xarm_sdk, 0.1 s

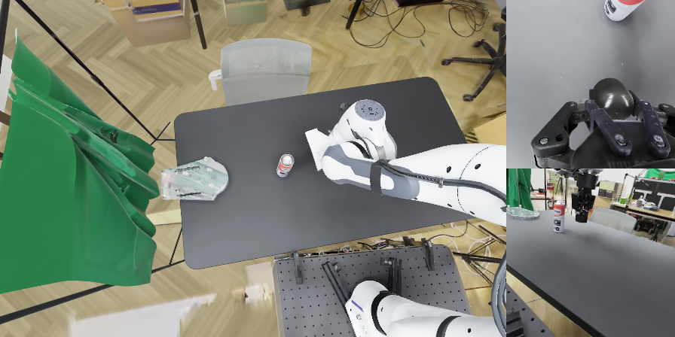R 510 88 114, -2 2 -100, 99 10 -2, 51. Camera 249 389 928, 30 -3 -95, -9 -100 0
arm.set_servo_cartesian([510.1, 88.3, 114.4, -178.7, -1.1, 95.8])
arm.set_gripper_position(499)

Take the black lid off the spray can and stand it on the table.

arm.set_servo_cartesian([511.1, 76.2, 78.7, -179.6, 0.2, 96.8])
arm.set_gripper_position(103)
